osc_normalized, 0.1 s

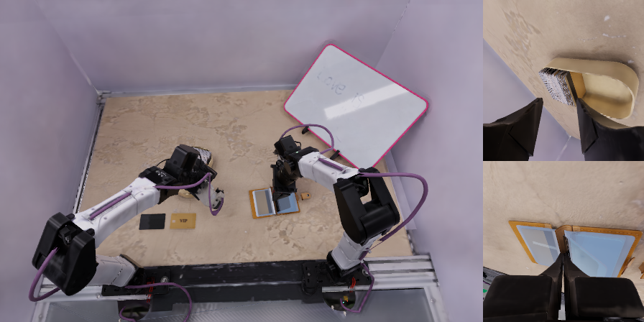R 256 -140 21, 7 28 -96, -4 -96 -29, 0. L 327 113 108, 43 -35 -83, -61 57 -56, 50. Camera -86 -27 938, 47 0 -88, -4 -100 -2

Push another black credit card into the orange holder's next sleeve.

[0.003, 0.002, 0.002, 0.000, 0.000, 0.000, 1.00, 0.022, 0.064, -0.049, 0.004, 0.004, 0.007, -0.13]
